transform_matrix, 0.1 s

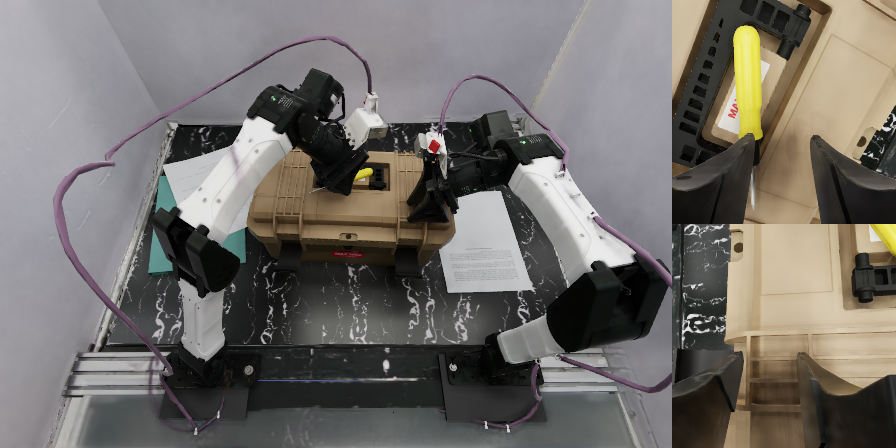R 273 -124 239, 1 88 -48, 99 -8 -12, 41. L 331 13 250, 13 -58 -80, -93 -36 11, 40. Camera -121 24 846, 51 1 -86, -1 -100 -2
right matrix: 0.145 0.989 0.012 0.273 0.476 -0.080 0.876 -0.124 0.867 -0.121 -0.483 0.239; gripper: 0.041
left matrix: 0.355 -0.925 0.134 0.331 -0.730 -0.364 -0.579 0.013 0.584 0.108 -0.804 0.250; gripper: 0.040

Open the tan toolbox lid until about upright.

right matrix: 0.045 0.998 0.044 0.290 0.415 -0.059 0.908 -0.122 0.909 -0.023 -0.416 0.259; gripper: 0.040
left matrix: 0.310 -0.919 0.243 0.361 -0.712 -0.394 -0.581 0.006 0.629 0.007 -0.777 0.259
